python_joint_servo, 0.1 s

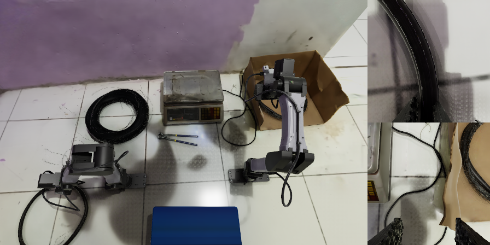R joints -9 77 93 -75 -4 -8, 304 -340 292, 51 -1 -86, 0 -100 1, 46. L joints 94 80 27 -5 6 10, 0 605 15, 9 52 -85, 99 -14 1, 14. Camera -193 32 992, 46 -2 -89, -5 -100 0
right.servo_j([-0.153, 1.350, 1.618, -1.307, -0.068, -0.137])
right.gripper.move(0.046)
left.servo_j([1.641, 1.405, 0.472, -0.088, 0.111, 0.170])
left.gripper.move(0.014)

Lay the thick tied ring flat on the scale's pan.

left.servo_j([1.624, 1.416, 0.470, -0.065, 0.090, 0.152])
left.gripper.move(0.000)
